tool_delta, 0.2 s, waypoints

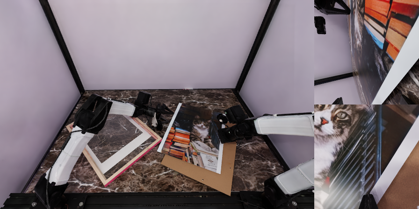R 328 649 469, -8 90 43, 98 0 18, 0. L 63 632 603, 94 34 -5, -34 94 -1, 67. Camera 671, -1 66 75, 100 1 0

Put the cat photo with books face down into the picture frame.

R497500501500499500500 L523496521502509502501
